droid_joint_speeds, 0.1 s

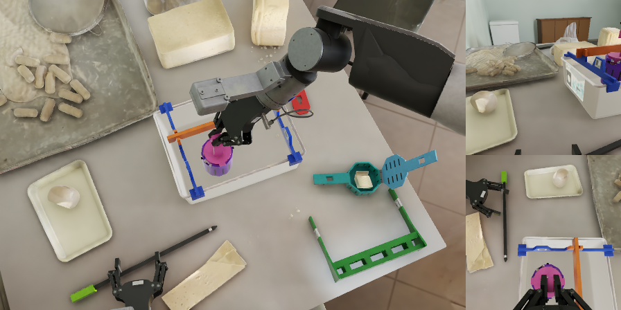R joints 97 45 -106 -85 56 23 53, 470 -59 200, 3 61 -79, 100 -4 1, 8. L joints 45 14 8 -118 -4 -1 -1, 341 162 49, 92 -23 -31, -24 -97 0, 70. Camera 181 27 968, 30 -12 -94, -38 -93 0

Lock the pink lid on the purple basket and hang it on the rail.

[-0.07, -0.09, -0.02, 0.16, -0.02, -0.08, 0.00, 1.00, 0.00, 0.00, 0.00, 0.00, 0.00, 0.00, 0.00, 0.00]
